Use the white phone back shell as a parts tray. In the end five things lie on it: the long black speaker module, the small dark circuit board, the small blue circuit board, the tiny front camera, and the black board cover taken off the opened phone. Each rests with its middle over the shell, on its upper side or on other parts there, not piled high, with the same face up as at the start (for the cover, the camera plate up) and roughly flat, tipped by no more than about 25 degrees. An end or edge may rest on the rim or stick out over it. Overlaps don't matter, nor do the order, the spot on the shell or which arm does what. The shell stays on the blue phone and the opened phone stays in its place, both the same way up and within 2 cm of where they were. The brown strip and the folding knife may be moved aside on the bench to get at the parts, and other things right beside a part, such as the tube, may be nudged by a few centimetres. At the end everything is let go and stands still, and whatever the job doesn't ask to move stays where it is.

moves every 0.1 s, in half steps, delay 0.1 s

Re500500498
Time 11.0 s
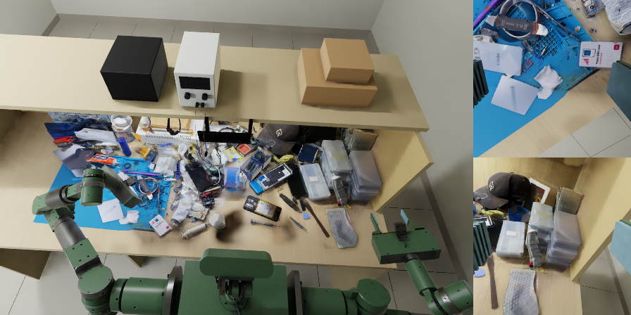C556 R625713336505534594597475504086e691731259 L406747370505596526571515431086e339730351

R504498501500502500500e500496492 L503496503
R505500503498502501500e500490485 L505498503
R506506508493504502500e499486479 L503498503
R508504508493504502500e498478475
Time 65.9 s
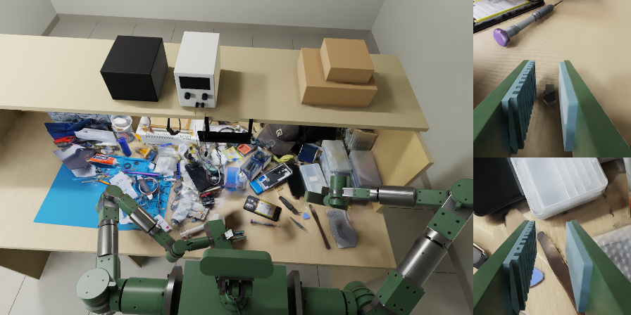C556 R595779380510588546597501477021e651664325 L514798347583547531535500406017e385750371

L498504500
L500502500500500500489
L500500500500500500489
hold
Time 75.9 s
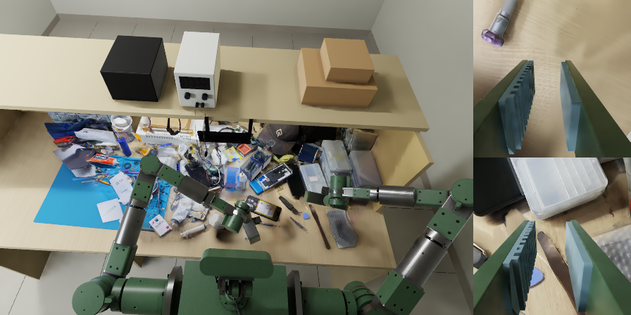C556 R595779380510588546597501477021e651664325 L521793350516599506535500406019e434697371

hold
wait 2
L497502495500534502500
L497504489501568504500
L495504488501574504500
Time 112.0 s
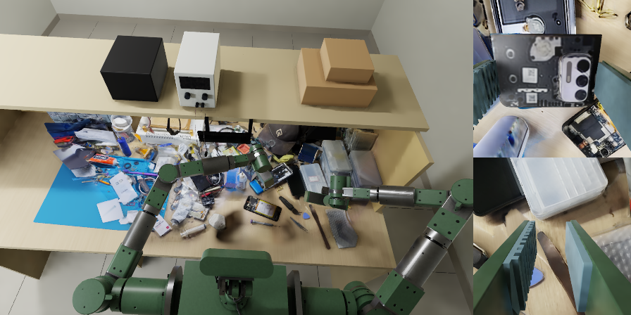C556 R595779380510588546597501477021e651664325 L539787408520597511547500412067e447708369

L512524517
L507516506
L502504499
hold
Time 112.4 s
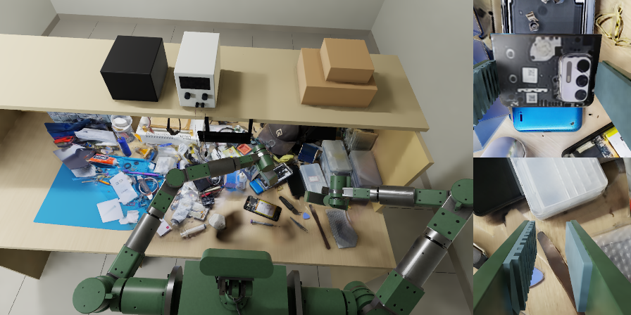C556 R595779380510588546597501477021e651664325 L541790412520597513553500415067e452712367

hold
L501514502
L503528505
L501526502
L500522500
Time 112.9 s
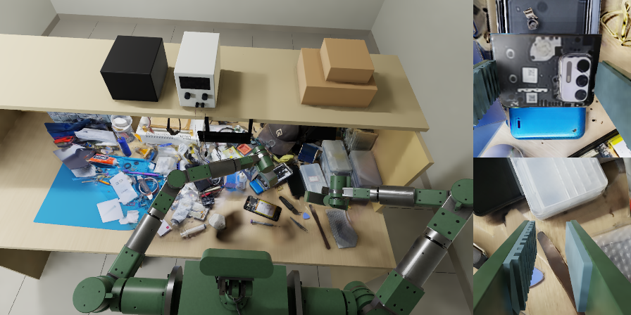C556 R595779380510588546597501477021e651664325 L542793412520597512553500415067e453713367

L500514500
L500508500
L500504500498500500514
L500502500500500500510
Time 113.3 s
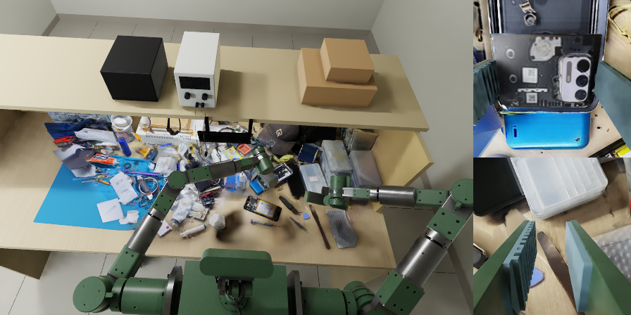C556 R595779380510588546597501477021e651664325 L542796413520597512553500415072e453715367

hold
hold
hold
hold
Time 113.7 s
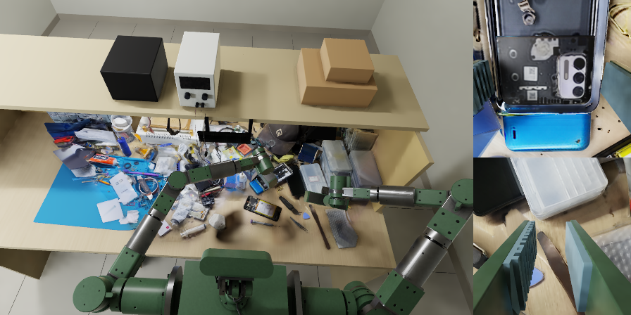C556 R595779380510588546597501477021e651664325 L542796412520597512552500415078e452714367

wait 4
L500480498503498495500
L501460496507496489500
L499446489516492477500
L496436484525486467500
L492442473525490465500
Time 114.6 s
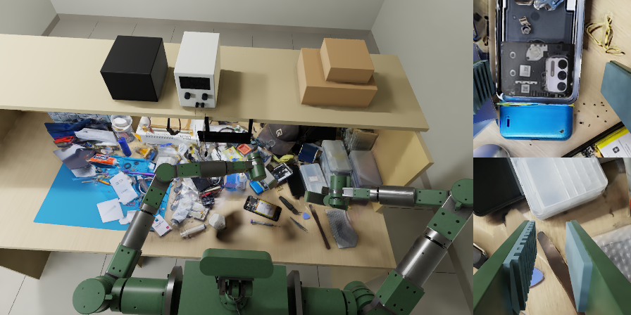C556 R595779380510588546597501477021e651664325 L543788409531592522558500418077e442706370

L492446467525490467500
L494458466518494478500
L495468470513498489500
L496484484506498493500
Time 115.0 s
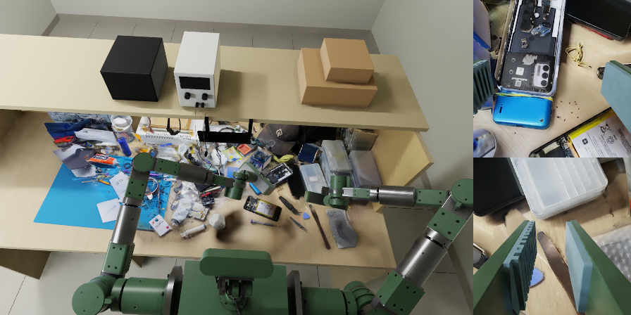C556 R595779380510588546597501477021e651664325 L541778402547580538563500423077e428695372

L499496496
hold
hold
hold
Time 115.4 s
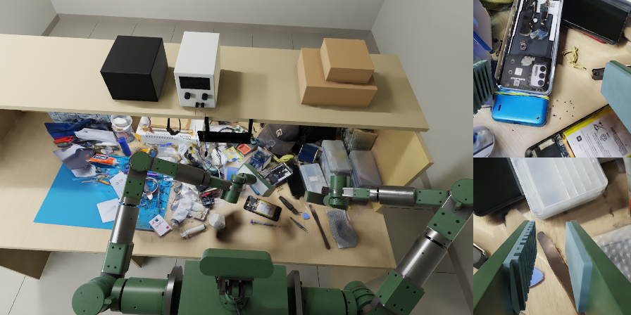C556 R595779380510588546597501477021e651664325 L541777401549578540564500423077e427693372

hold
hold
hold
hold
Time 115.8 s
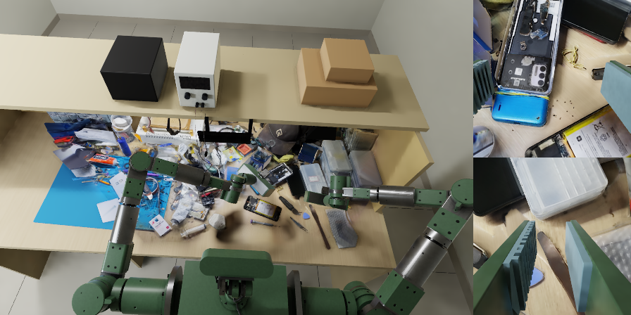C556 R595779380510588546597501477021e651664325 L541777401549578540564500423077e427693372

hold
hold
hold
hold
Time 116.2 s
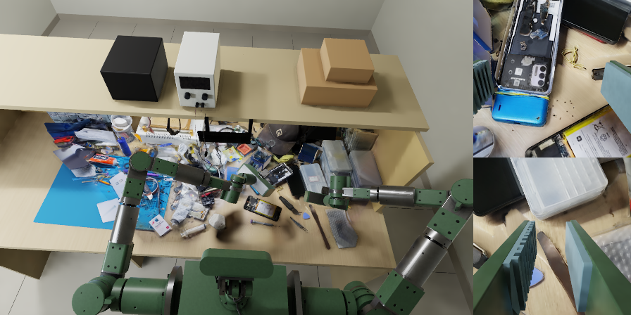C556 R595779380510588546597501477021e651664325 L541777401549578540564500423077e427693372

hold
hold
hold
hold
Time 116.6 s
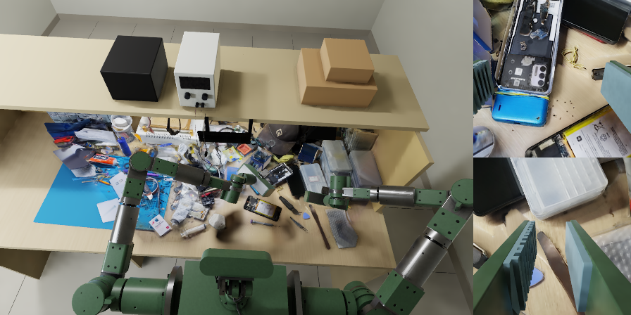C556 R595779380510588546597501477021e651664325 L541777401549578540564500423077e427693372

done
